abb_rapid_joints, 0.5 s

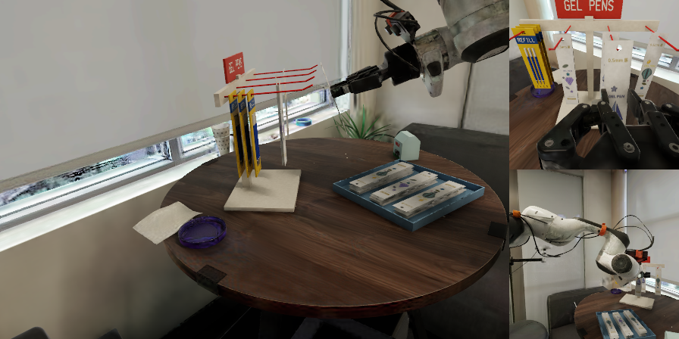R joints -6 4 -7 -114 91 136 70, 717 -40 232, 78 54 -33, 57 -82 0, 32. Camera 302 626 386, 67 -63 -39, -71 -70 -9
MoveAbsJ [-6.3,3.6,-6.9,-114.3,90.8,135.8,69.6], vmax, fine, tool0;
g_MoveTo 32.2;

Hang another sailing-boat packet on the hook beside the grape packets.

MoveAbsJ [-5.3,3.7,-7.1,-114.6,90.5,137.7,70.1], vmax, fine, tool0;
g_MoveTo 0.0;
